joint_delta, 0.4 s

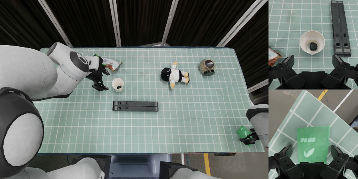R joints -31 21 -17 -145 23 164 25, 270 -604 8, 0 0 -100, -65 76 0, 85. L joints 22 10 -17 -140 -46 138 82, 472 206 113, 3 -52 -85, -99 -10 2, 85. Camera 142 31 859, 37 3 -93, 10 -100 1

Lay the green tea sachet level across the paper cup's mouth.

R501495499496499500501499 L584612509556377375701500
